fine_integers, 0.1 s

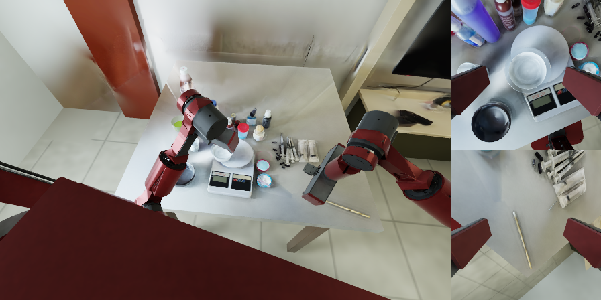R 482 -141 107, 34 0 -94, 90 -28 33, 92. L 506 187 125, 36 -8 -93, -20 -98 1, 92. Base. Head 19 54. Camera 93 23 710, 55 19 -81, 33 -94 1
48172,-14129,10698,23263,17351,4102,9175,50581,18721,12468,30224,-2958,5829,9152,0,0,0,3391,9484

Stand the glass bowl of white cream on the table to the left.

48184,-14123,10718,23252,17353,4119,9161,50583,18719,12477,30213,-2964,5854,9152,947,-146,-13,3375,9474
